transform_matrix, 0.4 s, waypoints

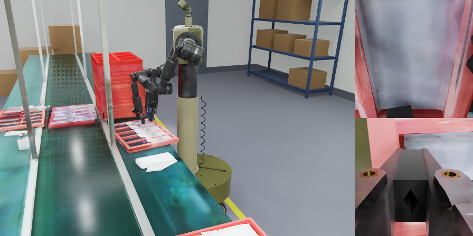R 328 21 43, 5 27 -96, 88 45 17, 0. L 397 51 30, -12 -7 -99, 51 -86 0, 78. Base. Camera 69 2201 849, 3 -94 -34, -100 -3 0
right matrix: -0.478 0.876 0.055 0.328 0.853 0.449 0.267 0.021 0.210 0.175 -0.962 0.043; gripper: 0.000
left matrix: 0.854 0.508 -0.115 0.397 0.503 -0.861 -0.070 0.051 -0.135 0.002 -0.991 0.030; gripper: 0.078
base: 0.000 0.000 0.000

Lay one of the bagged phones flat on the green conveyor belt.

right matrix: -0.475 0.879 0.032 0.333 0.854 0.452 0.258 0.024 0.212 0.149 -0.966 0.039
left matrix: 0.853 0.509 -0.115 0.397 0.504 -0.861 -0.071 0.050 -0.135 0.003 -0.991 0.027
base: 0.000 0.000 0.001
